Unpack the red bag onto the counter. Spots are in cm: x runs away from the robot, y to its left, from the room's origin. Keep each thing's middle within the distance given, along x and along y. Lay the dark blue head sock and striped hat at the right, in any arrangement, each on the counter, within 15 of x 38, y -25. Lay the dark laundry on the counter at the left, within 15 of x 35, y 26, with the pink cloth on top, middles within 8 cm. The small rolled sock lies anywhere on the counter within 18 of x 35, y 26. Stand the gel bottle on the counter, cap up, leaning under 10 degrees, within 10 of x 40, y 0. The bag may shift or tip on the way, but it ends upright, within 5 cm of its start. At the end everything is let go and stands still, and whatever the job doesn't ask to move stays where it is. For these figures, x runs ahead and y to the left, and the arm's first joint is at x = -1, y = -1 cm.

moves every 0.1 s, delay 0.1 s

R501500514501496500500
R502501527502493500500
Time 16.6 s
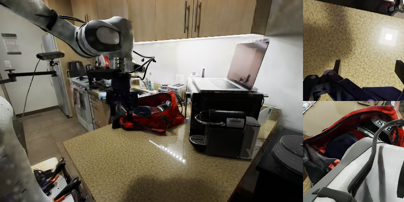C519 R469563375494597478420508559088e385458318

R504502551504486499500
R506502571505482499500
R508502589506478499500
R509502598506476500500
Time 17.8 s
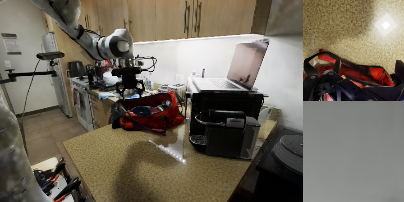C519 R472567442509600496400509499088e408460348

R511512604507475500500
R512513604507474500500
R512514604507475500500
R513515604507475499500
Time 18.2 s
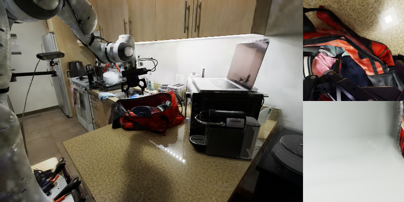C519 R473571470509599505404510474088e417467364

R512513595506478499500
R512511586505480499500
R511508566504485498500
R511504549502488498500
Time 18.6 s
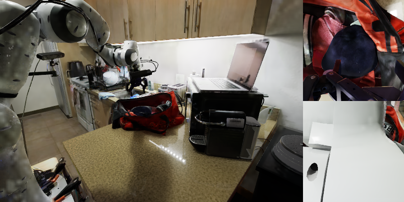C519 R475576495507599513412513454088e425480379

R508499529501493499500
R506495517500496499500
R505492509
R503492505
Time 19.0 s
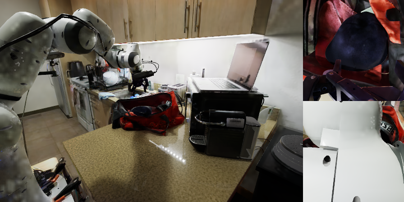C519 R476578504507598516415514449088e428487385

R502493504
R501494503
R501496503
R502498503
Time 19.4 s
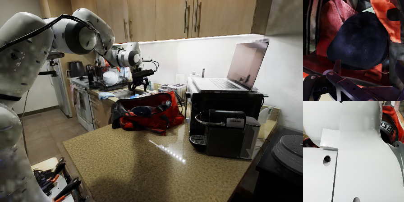C519 R476577504507598516416514448088e428487385

R502501502
R502502501
hold
hold
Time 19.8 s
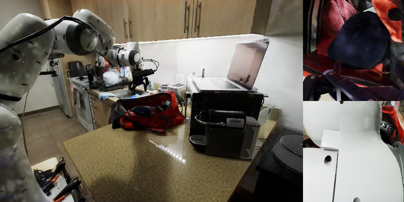C519 R477577505507599515416515448088e428488385

hold
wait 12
R501512504500497499500
R503525508499494499500
R506545516499491499500
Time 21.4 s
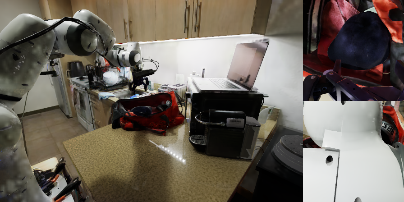C519 R477577505507599515417515446088e428489386

R509561524500489499500
R511571531501489498500
R513574534502489498500
R510565529502493498500
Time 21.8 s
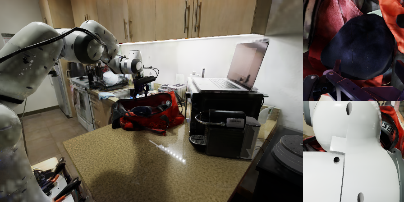C519 R478592507507599513423514437088e431497390

R507554523502496499500
R504540518502498499500
R503529515502499498500
R502524513503499498500
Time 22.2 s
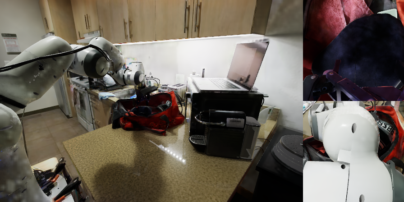C519 R480609510506599513426513434088e434508395

R502523512503500498500
R501523511
R502523510
R502518509
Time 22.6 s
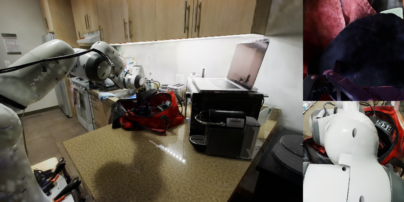C519 R480614511506599514427514434088e434512396

R503513510
R503510510
R503509510
R503509509502500498460
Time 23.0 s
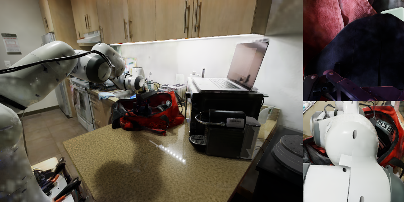C519 R480616511505599514426513434088e434513397

R502509509502500498460
R502508508501500498460
R501509504500500499460
R499517498498500500460
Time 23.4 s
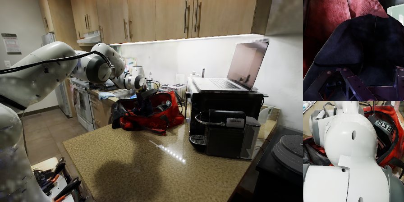C519 R481613515507598517427517434053e434513397

R498523493497500500460
R497524492497500500465
R497524492497500500465
R497524492497500500465
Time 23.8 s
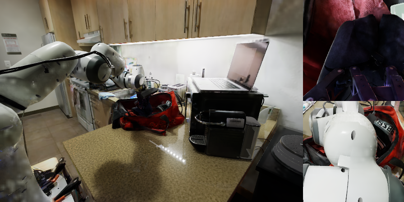C519 R481612516508598518427518434035e434514397

R497524492497500500490
R497524492497500500490
R497524492497500500490
R497524492497500500490
R497519492497500500490
R497513492497500500490
R497504492497500501490
R497495492497500501490
R497479491497500501490
R497463489497500501490
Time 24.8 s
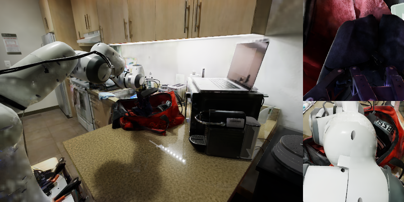C519 R481611516508598518427518434035e434513397

R497447484497500501490
R496435478497500501490
R496427467497500501490
R495425456497500502490
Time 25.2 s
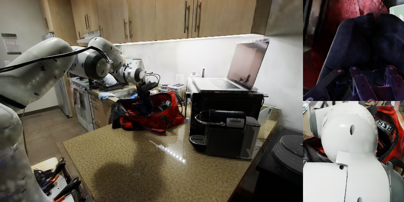C519 R483599515509598518427519434035e433508395

R492433451497500503490
R490441449497500504490
R486457455497499504490
R485471462498499504490
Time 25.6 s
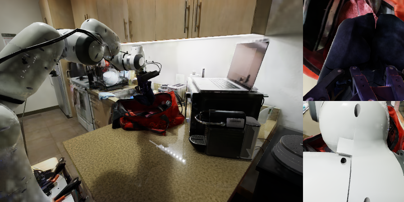C519 R486580508511598517427520434035e432495388

R484485472498499505490
R484493479498500505490
R485497483499500505490
R486497485499500504490
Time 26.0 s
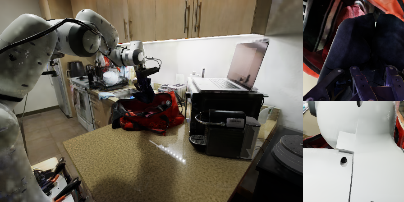C519 R485575503511598516428519434035e431489384

R487496486499500504490
R488494487499500504490
R489494487499500503490
R492497488
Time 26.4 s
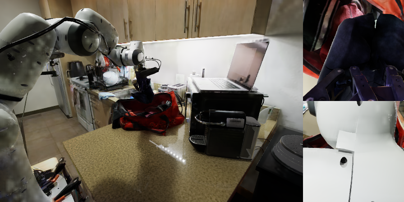C519 R484575502509598517427518434034e431488383

R494501490
R496504494
R498505499
R500504502
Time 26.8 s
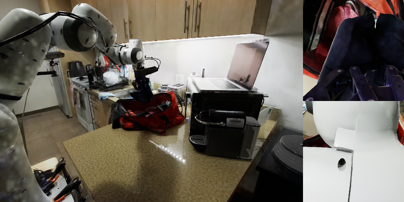C519 R482573499508599515427516434034e430485381

R502502503
R502500504
R502500504
R502500504
R502500504
R502500504
R502500504
R502500504
R502500504
R502501504
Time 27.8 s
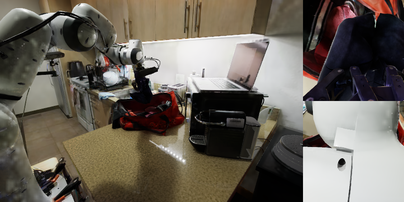C519 R481574499507599515427516434034e430485381

R502502503
R501503503
R501503502
R500502502
